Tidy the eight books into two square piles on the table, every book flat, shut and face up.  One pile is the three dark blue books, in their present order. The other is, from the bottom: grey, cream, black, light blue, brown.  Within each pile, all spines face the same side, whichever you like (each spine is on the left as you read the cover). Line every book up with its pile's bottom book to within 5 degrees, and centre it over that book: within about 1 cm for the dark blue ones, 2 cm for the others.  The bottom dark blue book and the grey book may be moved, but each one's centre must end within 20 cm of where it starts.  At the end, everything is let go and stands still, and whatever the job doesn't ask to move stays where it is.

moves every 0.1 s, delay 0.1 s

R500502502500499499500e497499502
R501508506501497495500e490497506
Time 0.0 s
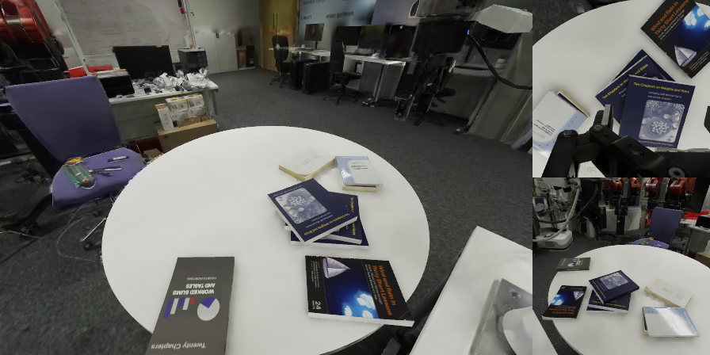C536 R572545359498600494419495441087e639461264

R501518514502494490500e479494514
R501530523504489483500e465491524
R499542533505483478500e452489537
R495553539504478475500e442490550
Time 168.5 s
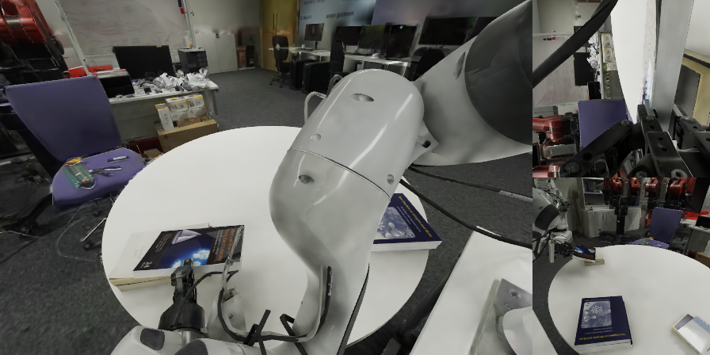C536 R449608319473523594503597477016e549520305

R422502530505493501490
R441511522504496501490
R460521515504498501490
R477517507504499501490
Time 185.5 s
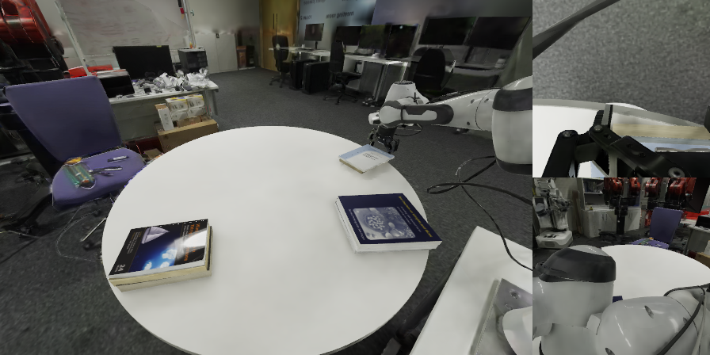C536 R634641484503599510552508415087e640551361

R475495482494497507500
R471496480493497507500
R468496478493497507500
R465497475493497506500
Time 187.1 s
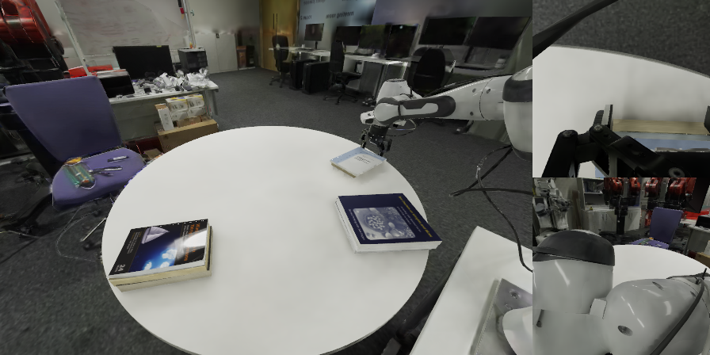C536 R622639479500600506556505417087e643544361

R498501499
R498501499
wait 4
Re492488502
Re482477504
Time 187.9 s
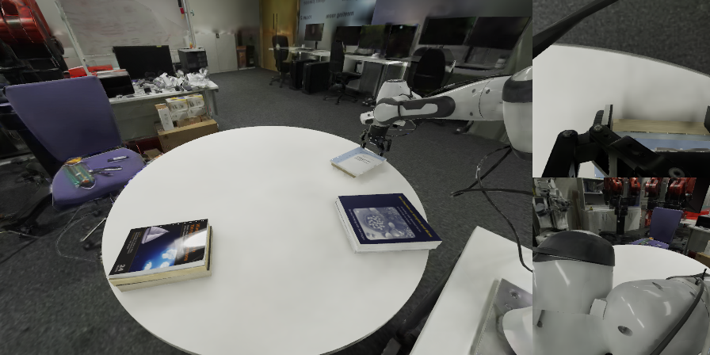C536 R622640479499600506556506417087e642543361

R501497499e471468505
R502491499499500497500e467466505
R502489499500500497500
R503493498
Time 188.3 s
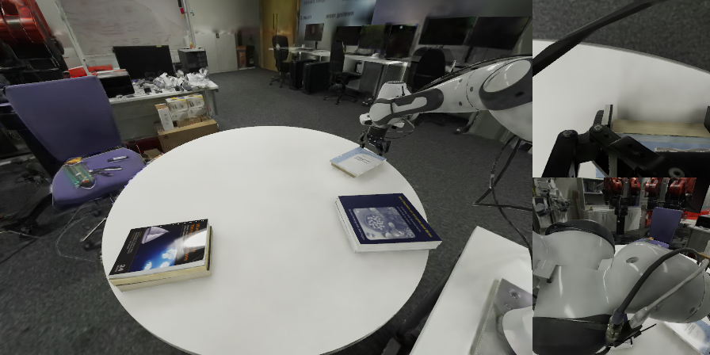C536 R621641479498600506557506418087e636539362

R505500497
R506504496499502502500
R505504497
hold
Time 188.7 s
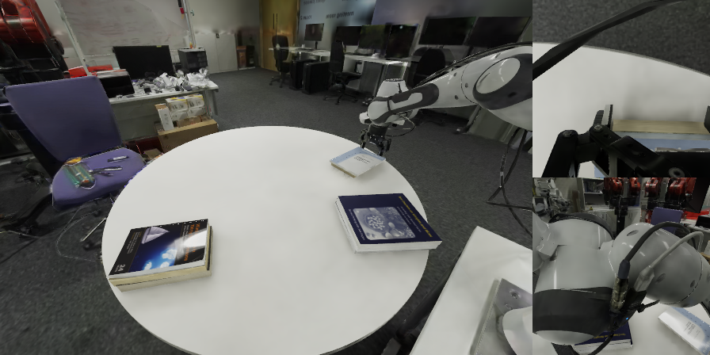C536 R622639479501600506556504417087e633535363

R496499500
R495498501
R496498501
R497499501
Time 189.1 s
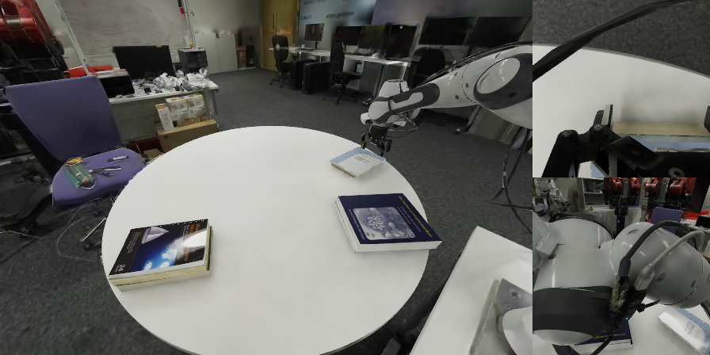C536 R622639479500600506556505417087e634535362

hold
hold
hold
hold
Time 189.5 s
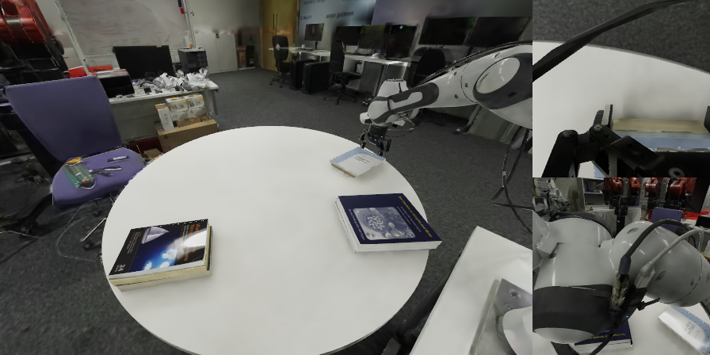C536 R621639479500600506556505417087e633534362

hold
R505503499500500501500
R509505498499500502500
R508504498
R506504498
R499504496
R493504494
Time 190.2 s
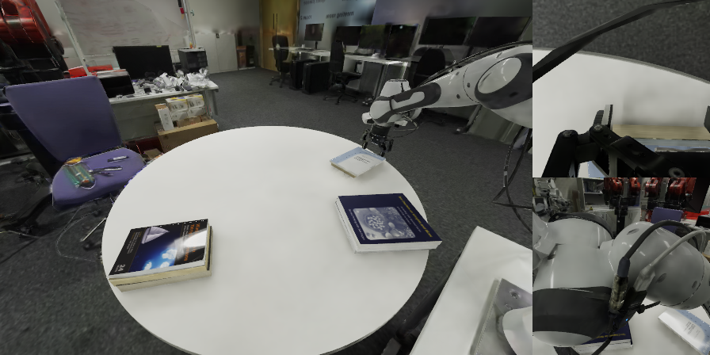C536 R624639479499600506556505417087e634534362

R488503492
R486501491499499503500
R483499491499499503500
R482497490499500503500
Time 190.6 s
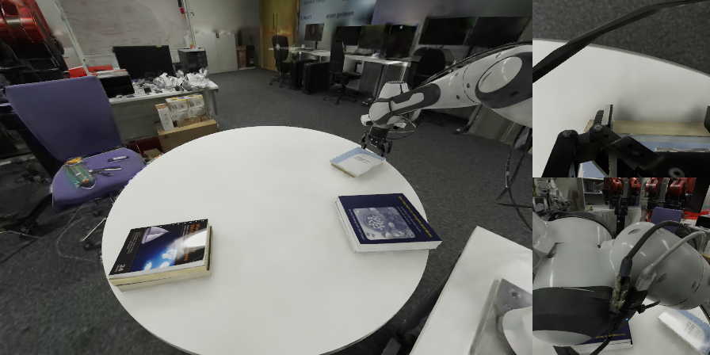C536 R622641477499600505557504418087e634534362

R478497488498500504500
R475498485498500504500
R471499483497500504500
R469500481497500504500
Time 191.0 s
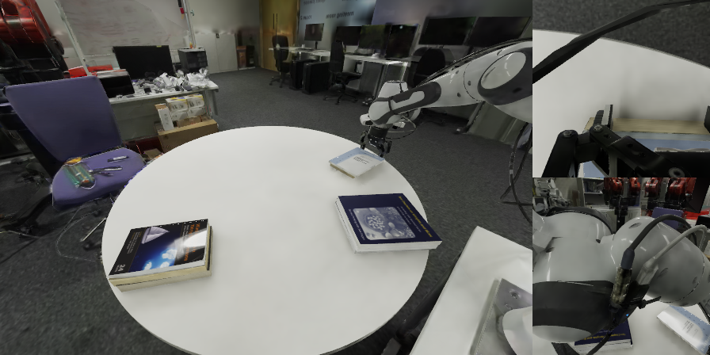C536 R621640476499600504558504418087e634532362

R466501479497500504500
R464501478497500503500
R462502476497500503500
R461502476497500502500
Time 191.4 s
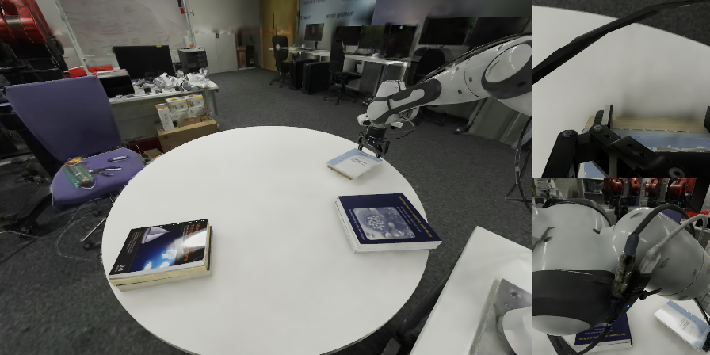C536 R616639473498600503559504419087e634529362

R461502475497500502500
R500500500500500500500
R500500500
R502500502
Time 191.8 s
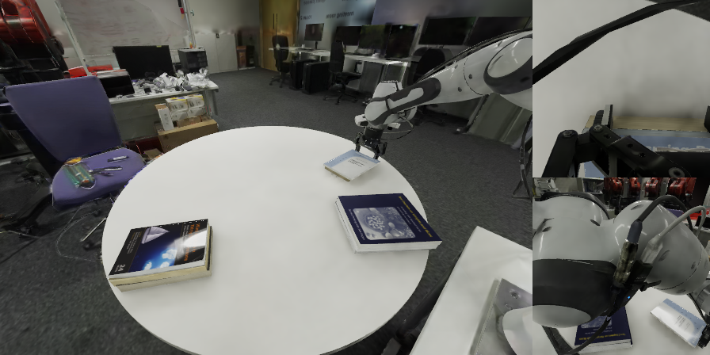C536 R613639471498600502559503420087e634526362

hold
R499499502
R499499502
R499503505498500501500
R499507508495500501500
R499507508495500501500
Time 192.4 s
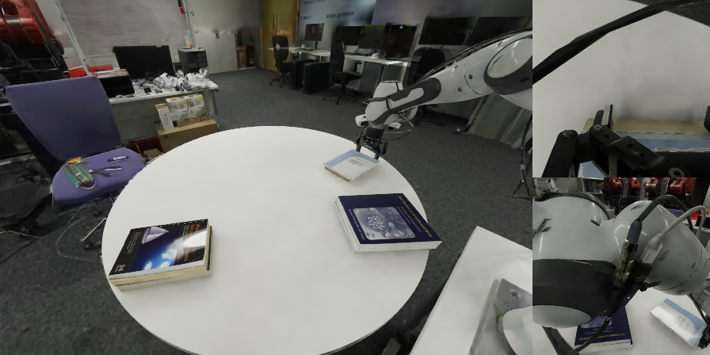C536 R614639471498600502559502419087e633527362

R497508508497500501500
R493508504
R491506499
R489503496
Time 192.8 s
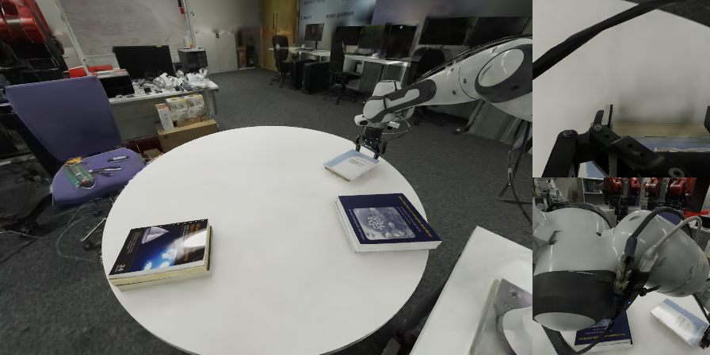C536 R614640472498600499559501419087e632531362

R487501494
R486500491
R484499489
R480498486
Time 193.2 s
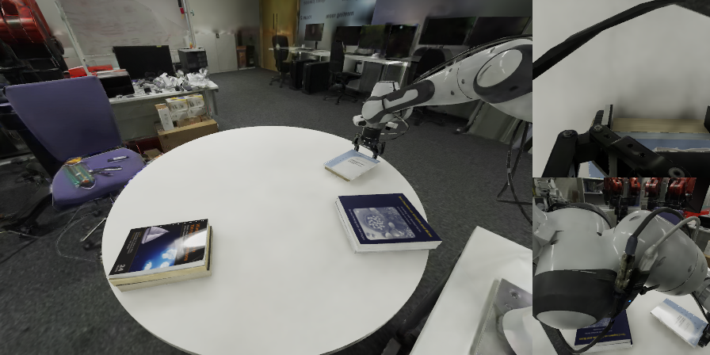C536 R612640472498600499559501420087e631531362

R477498484499500501500
R475498482
R473499481
R473500480
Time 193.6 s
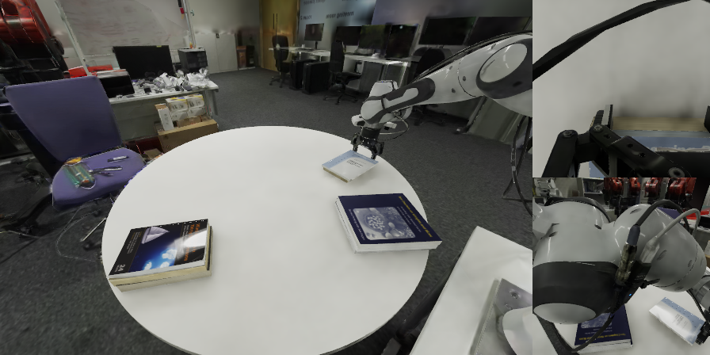C536 R609639470498600499560501420087e631528362

R472501479
R472501479499500501500
R471502478
R471502478
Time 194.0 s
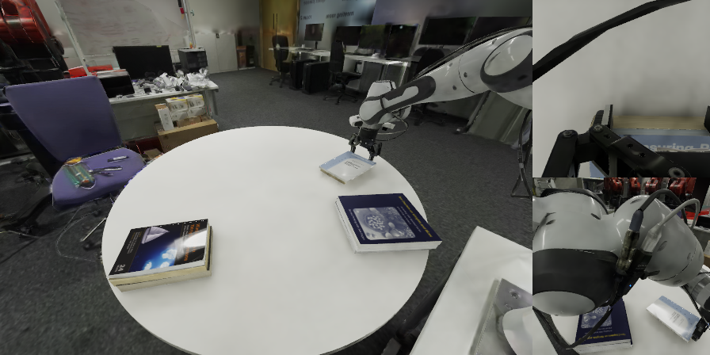C536 R606639468498600499560501420087e631525362

R471502477
R471502478
R471502478
R470503477
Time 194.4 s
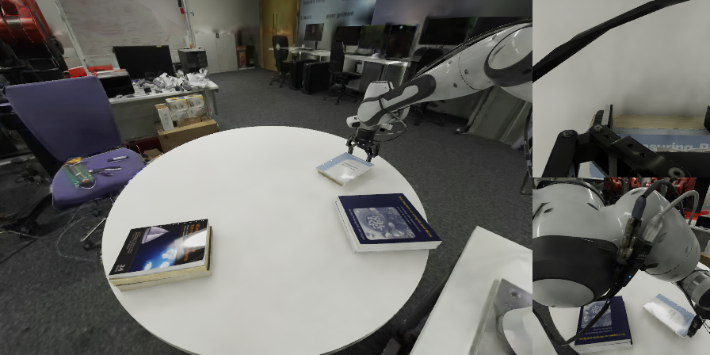C536 R602638465497600500560501420087e630522361

R469503477
R469503477499499500500
R469503477
R470503477
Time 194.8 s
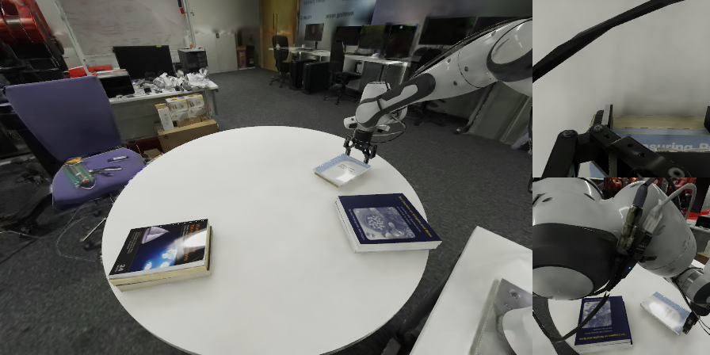C536 R598638462497600499561501420087e629519360

R471503477
R471503477
R470503477
R470503476
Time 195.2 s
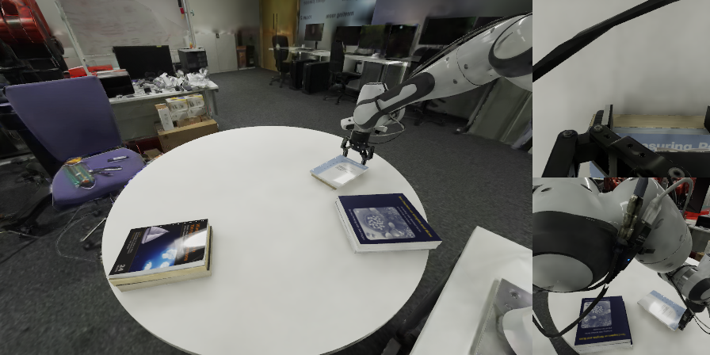C536 R594638459498600499561501421087e628517360

R470503476
R470503476
R469503477
R469503477
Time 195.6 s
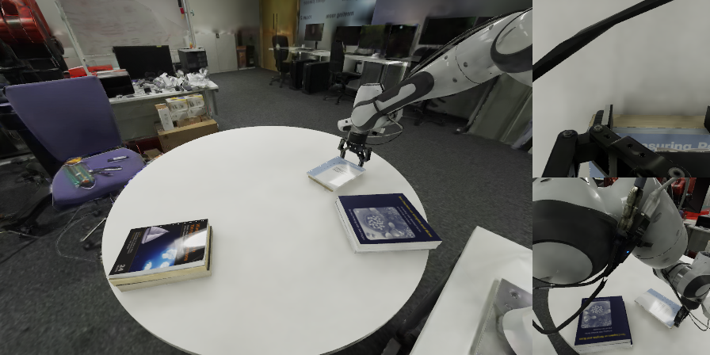C536 R590638456498600499561501421087e627515359

R469503476
R468504476
R467504475
R467505475
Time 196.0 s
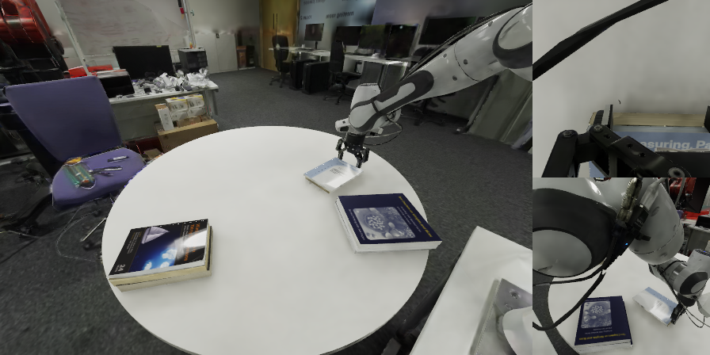C536 R587637454498600499561501421087e626513359

R466506474
R465507473
R465508474499499501500
R467508474
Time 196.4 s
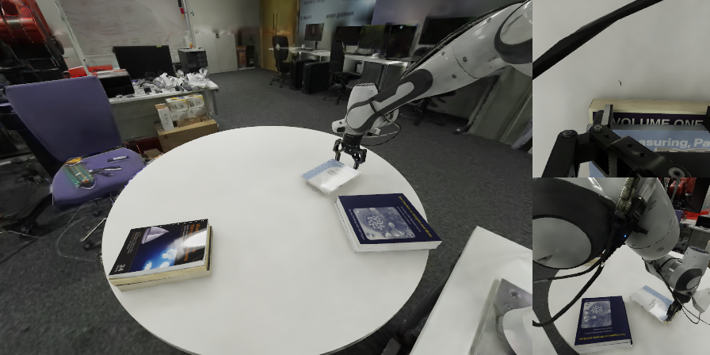C536 R583637451499600499561500421087e625511358

R500500500500500500500
R500500500
R502500501
hold
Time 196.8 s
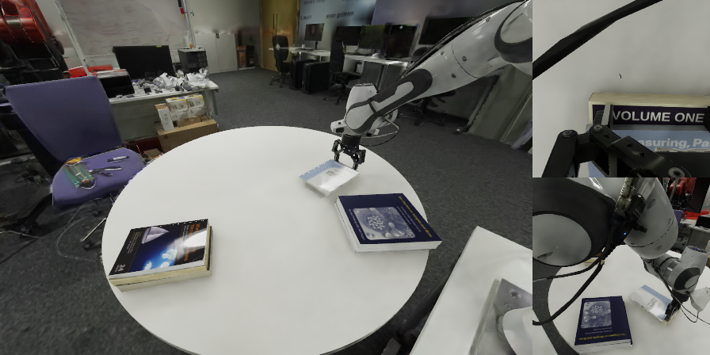C536 R582637450499600499562500421087e624510358

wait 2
R503498503
R505496504
R515496511497501503500
R524496518495502506500
R519505516495501506500
R509517513496500505500
